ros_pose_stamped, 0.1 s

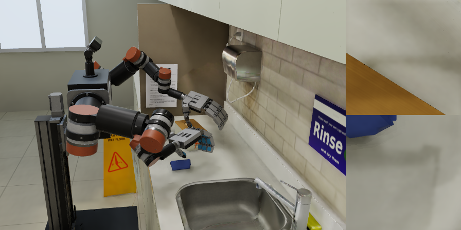R 480 -228 70, 28 10 -96, -96 -5 -28, 64, tips -99 -57 141, -116 -136 144, -87 -150 140, -62 -169 138. L 578 33 117, 18 35 -92, 97 -21 11, 144, tips -104 36 147, -158 206 126, -126 220 127, -95 235 127. Camera 173 -1768 840, 13 93 -34, 99 -14 0
right_pose: {position: {x: 0.4801, y: -0.2276, z: 0.0696}, orientation: {x: -0.721, y: 0.677, z: -0.068, w: 0.132}}
right_gripper: {position: 0.0636}
right_thumb: {thumb_x: -0.0994, thumb_y: -0.0565, thumb_z: 0.1413}
right_index: {index_x: -0.1162, index_y: -0.1360, index_z: 0.1438}
right_middle: {middle_x: -0.0874, middle_y: -0.1498, middle_z: 0.1402}
right_ring: {ring_x: -0.0620, ring_y: -0.1687, ring_z: 0.1379}
left_pose: {position: {x: 0.5775, y: 0.0335, z: 0.1170}, orientation: {x: -0.756, y: -0.623, z: -0.186, w: 0.078}}
left_gripper: {position: 0.1441}
left_thumb: {thumb_x: -0.1042, thumb_y: 0.0360, thumb_z: 0.1470}
left_index: {index_x: -0.1577, index_y: 0.2058, index_z: 0.1261}
left_middle: {middle_x: -0.1257, middle_y: 0.2198, middle_z: 0.1275}
left_ring: {ring_x: -0.0949, ring_y: 0.2351, ring_z: 0.1265}

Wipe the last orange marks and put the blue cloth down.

right_pose: {position: {x: 0.4793, y: -0.2365, z: 0.0734}, orientation: {x: -0.748, y: 0.658, z: -0.050, w: 0.068}}
right_gripper: {position: 0.0646}
right_thumb: {thumb_x: -0.0996, thumb_y: -0.0561, thumb_z: 0.1415}
right_index: {index_x: -0.1159, index_y: -0.1356, index_z: 0.1438}
right_middle: {middle_x: -0.0873, middle_y: -0.1497, middle_z: 0.1402}
left_pose: {position: {x: 0.5774, y: 0.0335, z: 0.1172}, orientation: {x: -0.756, y: -0.623, z: -0.187, w: 0.077}}
left_gripper: {position: 0.1445}
left_thumb: {thumb_x: -0.1037, thumb_y: 0.0366, thumb_z: 0.1469}
left_index: {index_x: -0.1582, index_y: 0.2065, index_z: 0.1256}
left_middle: {middle_x: -0.1257, middle_y: 0.2197, middle_z: 0.1275}
left_ring: {ring_x: -0.0952, ring_y: 0.2356, ring_z: 0.1262}
